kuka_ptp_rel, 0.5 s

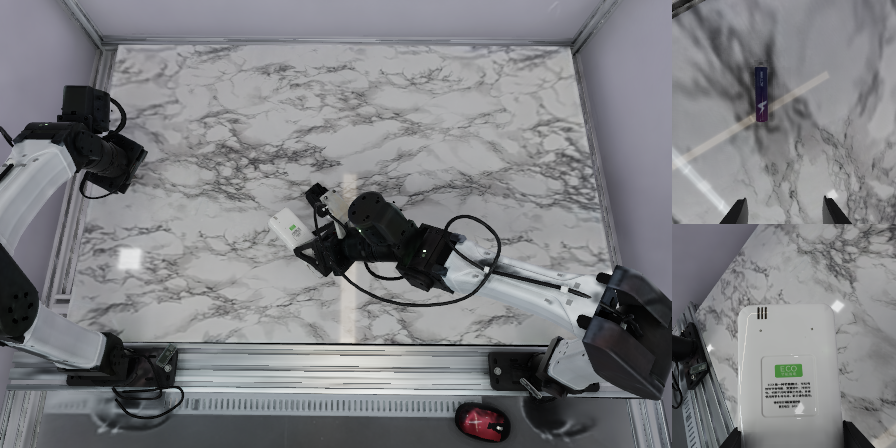R joints 59 101 63 2 -18 30, 213 43 133, 14 82 -56, 66 -50 -56, 54. L joints 1 102 73 -46 -2 -63, 380 407 75, 27 5 -96, 86 -46 21, 41. Camera 20 -7 863, 30 0 -95, 1 -100 0

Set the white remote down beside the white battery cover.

R: PTP_REL {A1 2.73, A2 -0.81, A3 -0.38, A4 -15.90, A5 3.10, A6 -34.60}
R: GRIP(44.3)
L: PTP_REL {A1 0.21, A2 4.35, A3 5.40, A4 -1.04, A5 -0.99, A6 0.39}
L: GRIP(36.5)
